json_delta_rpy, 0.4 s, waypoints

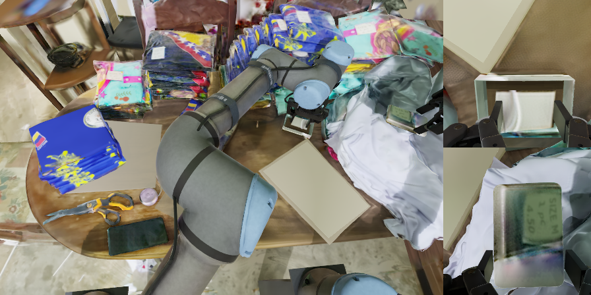R 416 -618 231, 13 22 -97, 84 -54 0, 73. L 554 -363 55, -1 1 -100, 44 90 0, 54. Camera 77 -3 766, 48 -8 -87, -9 -100 4

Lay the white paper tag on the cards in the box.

{"right": {"position": {"x": 0.1, "y": -0.2, "z": 0.1}, "rotation": {"roll": -0.1, "pitch": 0.0, "yaw": 0.0}, "grip": 0.63}, "left": {"position": {"x": -1.0, "y": -0.1, "z": -19.1}, "rotation": {"roll": 0.3, "pitch": 0.2, "yaw": -0.1}, "grip": 0.50}}
